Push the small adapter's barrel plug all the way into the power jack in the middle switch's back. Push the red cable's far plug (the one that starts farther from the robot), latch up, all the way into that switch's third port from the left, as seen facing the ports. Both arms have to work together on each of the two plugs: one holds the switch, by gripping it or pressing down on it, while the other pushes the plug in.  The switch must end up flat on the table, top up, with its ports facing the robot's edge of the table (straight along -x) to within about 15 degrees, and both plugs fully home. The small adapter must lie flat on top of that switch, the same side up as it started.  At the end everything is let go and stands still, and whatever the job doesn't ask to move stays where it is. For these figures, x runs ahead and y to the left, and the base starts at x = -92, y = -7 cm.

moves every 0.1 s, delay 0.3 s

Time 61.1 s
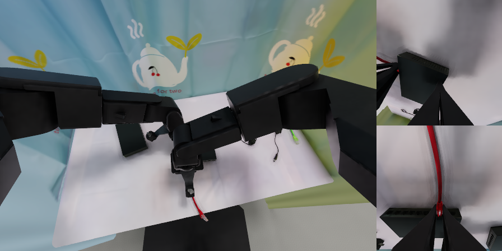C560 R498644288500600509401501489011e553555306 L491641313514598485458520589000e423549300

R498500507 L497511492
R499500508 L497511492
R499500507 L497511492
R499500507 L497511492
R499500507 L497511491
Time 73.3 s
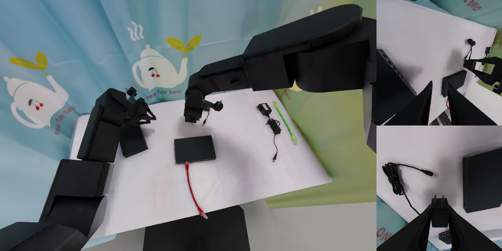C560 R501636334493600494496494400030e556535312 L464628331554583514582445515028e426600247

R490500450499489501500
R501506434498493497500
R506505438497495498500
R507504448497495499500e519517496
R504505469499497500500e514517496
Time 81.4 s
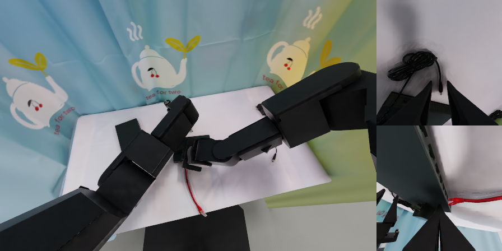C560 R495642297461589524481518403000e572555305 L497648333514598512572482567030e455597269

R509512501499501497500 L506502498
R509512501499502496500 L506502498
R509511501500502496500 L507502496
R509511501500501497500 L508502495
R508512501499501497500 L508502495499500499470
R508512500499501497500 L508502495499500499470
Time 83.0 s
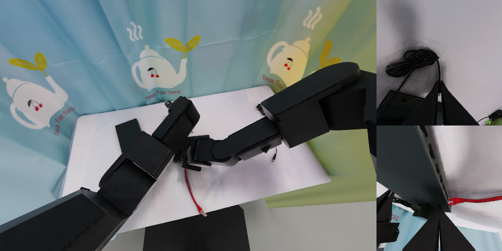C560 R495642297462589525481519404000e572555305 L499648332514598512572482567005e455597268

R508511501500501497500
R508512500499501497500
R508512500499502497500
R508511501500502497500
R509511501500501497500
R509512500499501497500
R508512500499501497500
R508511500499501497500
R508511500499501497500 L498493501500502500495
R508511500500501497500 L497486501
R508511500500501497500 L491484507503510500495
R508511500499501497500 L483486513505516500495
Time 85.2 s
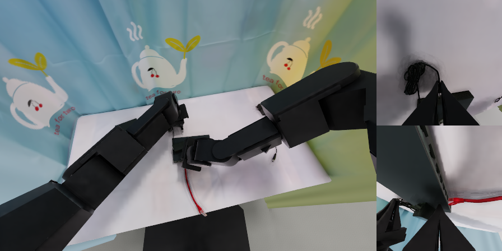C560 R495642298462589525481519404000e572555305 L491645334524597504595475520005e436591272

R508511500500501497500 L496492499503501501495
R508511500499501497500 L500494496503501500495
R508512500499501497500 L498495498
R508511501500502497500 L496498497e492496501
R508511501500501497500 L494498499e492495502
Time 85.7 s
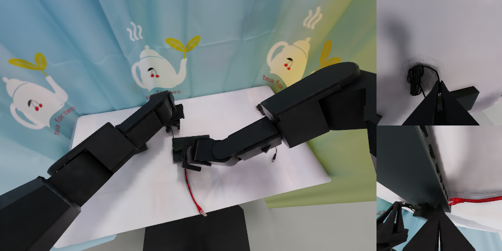C560 R495642298462589525481519404000e572555305 L489644334525597503596474511005e430588274

R509512500499501497500 L494496501
R509512500499501497500 L495494504
R508511500499501497500 L496493504
R508511500499501497500 L496496502
R508511500499501497500 L498496502
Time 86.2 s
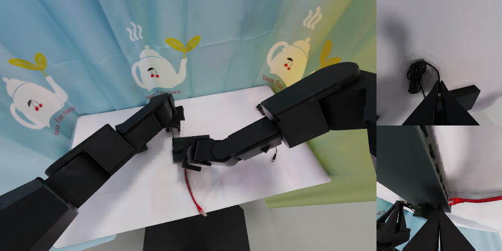C560 R495642298461589525481519404000e572555305 L489644332526597503596474511005e429588273

R508511500499501497500 L500497502
R508511500499501497500 L500497503
R508511500500501497500 L500498502
R508511500500501497500 L499498502
R508511500499501497500
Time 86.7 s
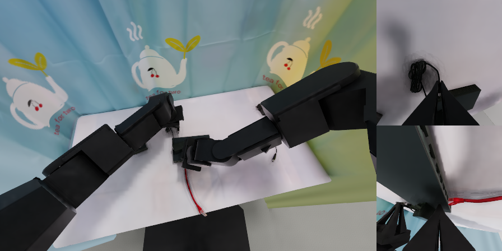C560 R495642298461589525481519404000e572555305 L488644332525597504596475510005e428588273

R508512500499501497500
R508511500499501497500
R508511500499501497500
R508511501500501497500
R508511500500501497500 L500501498
R508511500499501497500 L501503497
R509512500499501497500 L501504495
R508511500499501497500 L501506492
R508511500499501497500 L502507491
R508511500499501497500 L501509490e497500498
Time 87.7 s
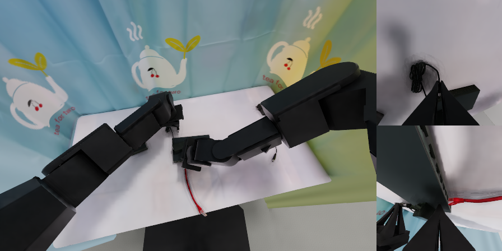C560 R495642298461589525481519404000e572555305 L488643333525597505596475510005e428587273

R508511500500501497500 L501510487e496500498
R508511500500501497500 L499508487
R508511500499501497500 L501503491
R508512500499501497500 L502504489
R508511500500501497500 L502506487
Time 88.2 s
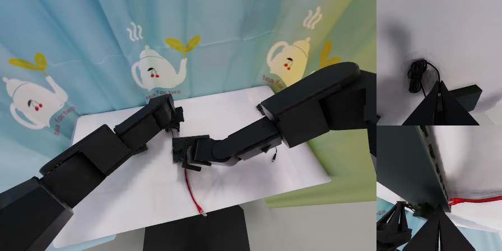C560 R495642298461589525481519404000e572555305 L488644331525597506596475510005e427587273

R508511500499502497500 L501507485
R509512500499502497500 L501507488
R508511500499501497500 L500506490
R508511500499501497500 L500506492
R508511500499501497500 L500506492
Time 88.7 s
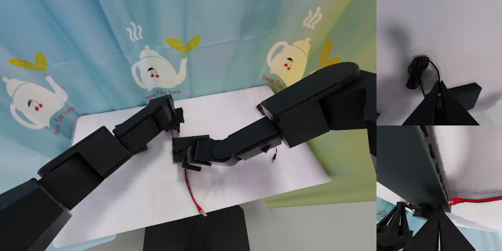C560 R495642298461589525481519404000e572555305 L489644329525597506596474510005e426587273

R508511500499501497500 L500506492
R508511500499501497500 L500506492
R508511500500501497500 L500505494
R508511500500501497500 L500503497
R508511500499501497500 L500502497
R508512500499501497500 L500502497
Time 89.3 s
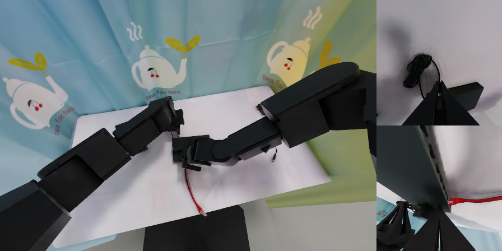C560 R495642298461589525481519404000e572555305 L488645328525597506596474510005e426588272

R508511500500502497500 L500502497
R508511500499502497500 L500502497
R509512500499501497500 L501502497
R508511500499501497500 L501502497
R508511500499501497500 L501501498
R508511501500501497500 L501501498
R508511501500501497500 L501501498
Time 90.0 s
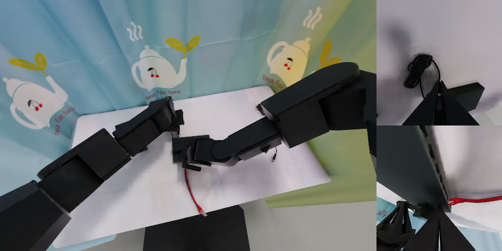C560 R495642297461589525481519404000e571555305 L488645328525597506596475510005e426588271

R508511501499501497500 L501501498
R509511500499502497500 L501501498
R508511501500502497500
R509511501500502497500
R508511501499501497500 L501497504
R509511501499501497500 L501497504
R509511501500502497500 L500497502
R509511501500502497500 L500497500
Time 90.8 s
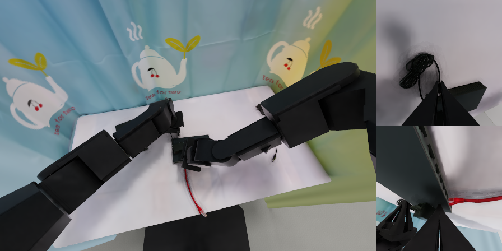C560 R494642297461589525481519404000e571555305 L488646327525597504596475510005e426588271

R508511501499501497500 L500497497
R508511500499501497500 L500497495
R509511501500502497500 L500498493
R509511502500502497500 L501498492
R509511501499502497500 L502498491
R509511501499501497500 L502499490
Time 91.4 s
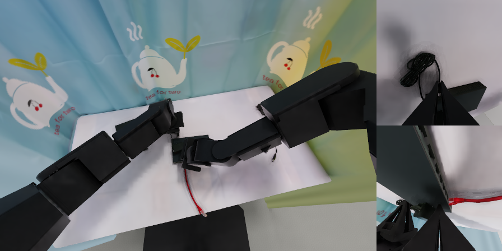C560 R494642297461589524481518403000e571555305 L488646326525597506596475511005e425589270

R509511502500502497500 L503500489
R509511502500502497500 L503500489
R509511502500502497500 L504500488e496498499
R509511501499502497500 L504500489e497498500
R509511501499502497500 L504500490498503500495
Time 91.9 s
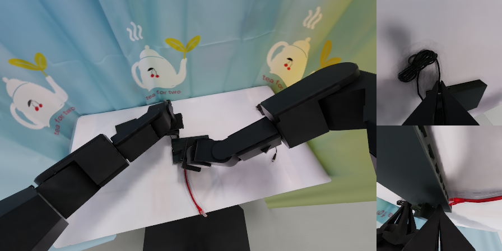C560 R494642297461589524481518403000e571555305 L488645324525597506596475512005e424589269

R509511503500502497500 L505500492498503500495
R509511503500502497500 L504500493498503500495
R509511503500502497500 L505500493499503500495
R509511503500502497500 L504500494
R509511503500502497500 L504500494
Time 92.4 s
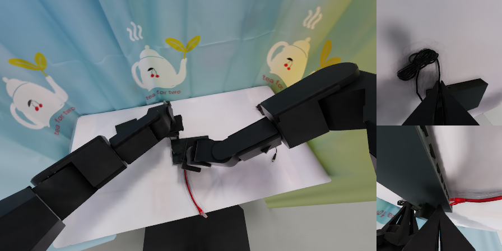C560 R494642297461589524482518403000e571555305 L488645322524597507596475512005e423589268

R509511503500502497500 L504500494
R509511503500502497500 L505500494
R509511503500502497500 L505500494
R509511503500502497500 L504500494
R509511504500502497500 L504500494
R509511503500502497500 L505500494
R509511503500502497500 L504500494
R509511503500502497500 L503500495
R509511503500502497500 L502499497
R509511503500502497500 L501499498
R509511503500502497500 L500498500
R509511503500502497500 L500498499498501500520
R509511503500502497500 L500498499499501500520
R509511503500502497500 L500498501500501500517
R509511503500502497500 L497497505
R509511503500502497500 L497497505
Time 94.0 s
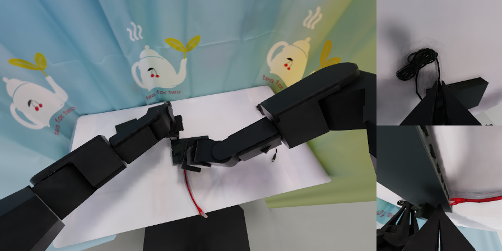C560 R494642297461589524482518403000e571555305 L488646321525597504596475510015e423589268

R509511503500502497500 L497497505
R509511503500502497500 L497497505
R509501502500502497500 L496488506
R508491499500502497500 L495480506
R510479496498502496514 L494469509
R510469494497501496507 L495461513
R516470497494503493518 L494461514508500501508
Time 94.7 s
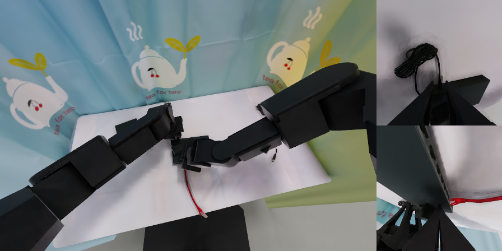C560 R495642297463590525480519404000e572554305 L487645320525597503596475511024e422588269

R521477497491505489511 L493466513512499501508e486485508
R523482499492506489520 L493473508512499501513e486488503
R522484500493505490513 L492474509513499502509
R513489501496503495508 L498482507509499500506
R503493504e509499498 L502491502503501499500
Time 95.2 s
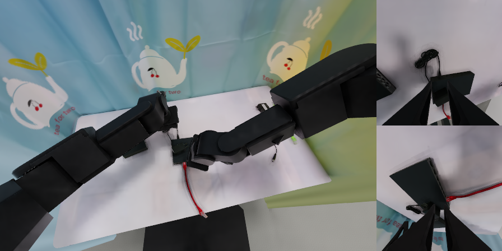C560 R505633294480597516477511403020e575547308 L483631324523597512596476511032e417583271

R499496502e506503498 L501497501
R499498500 L500498502
R501501496 L500498502
R501501496 L500498502
R501501497 L500498502
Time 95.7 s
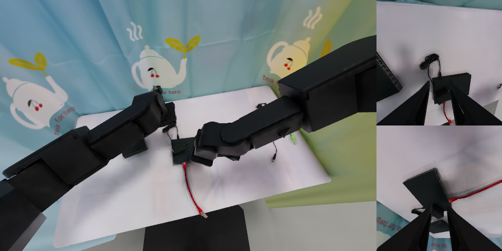C560 R509629295487598513474510404029e577543308 L482626325522595521596476510039e414581271

L500498502
L500498502
L499498502
L500498502
L500498502
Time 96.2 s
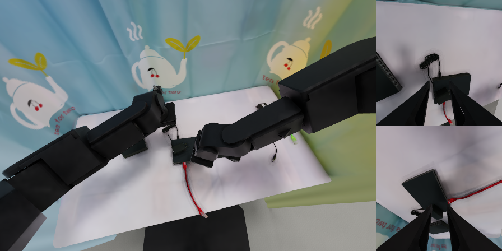C560 R509629294487598513474509404029e578544308 L482626325522595521596476510039e414581271

hold
hold
hold
hold
hold
hold
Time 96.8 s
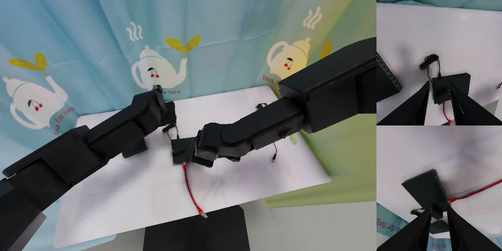C560 R509629294487598512474509404029e578544308 L482625326522595521596475510039e414581271

hold
hold
hold
hold
hold
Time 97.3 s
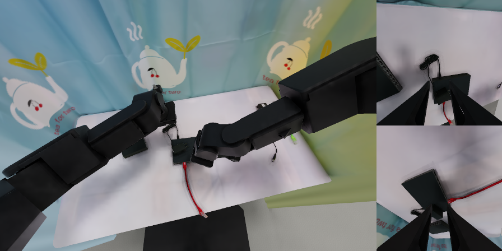C560 R509629294487598512474509404029e578544308 L482625326522595521596475510039e414581271

hold
hold
hold
hold
hold
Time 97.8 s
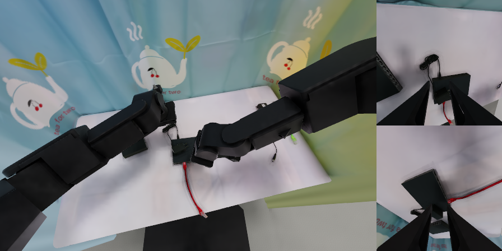C560 R509629294487598512474509404029e578544308 L482625326522595521596475510039e414581271

done
